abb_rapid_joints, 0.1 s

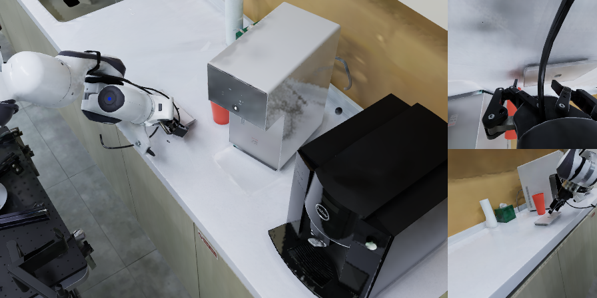R joints -78 38 62 -140 20 192 -55, 593 -137 30, 63 18 -76, -9 98 16, 84. Camera 79 -1126 1193, 37 53 -76, 82 -57 0
MoveAbsJ [-78.0,37.7,62.3,-139.8,20.2,192.1,-54.9], vmax, fine, tool0;
g_MoveTo 83.6;

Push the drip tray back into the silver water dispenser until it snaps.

MoveAbsJ [-78.0,37.0,62.3,-139.5,19.8,190.4,-55.3], vmax, fine, tool0;
g_MoveTo 83.8;
